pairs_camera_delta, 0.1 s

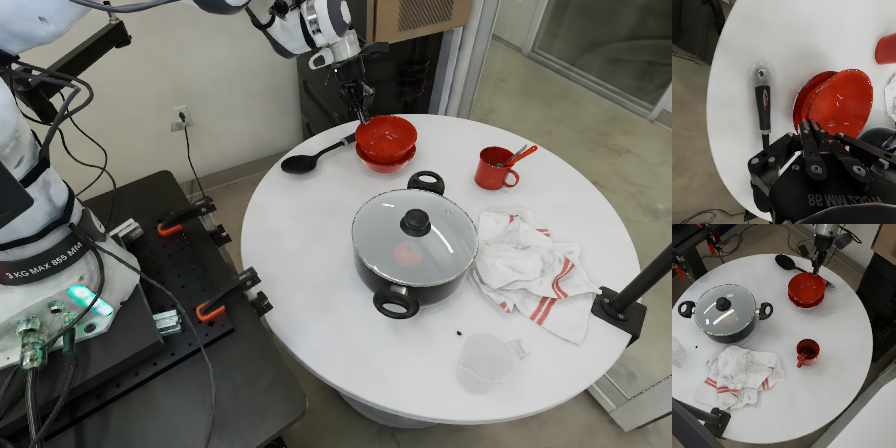R 77 -283 1031, 33 79 51, 60 24 -76, 5. Camera 690, -3 -66 -75

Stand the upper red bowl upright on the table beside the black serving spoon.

position x=-46 y=+24 z=-55 rotation rx=-1.9 ry=+0.4 rz=+0.9 grip=-5
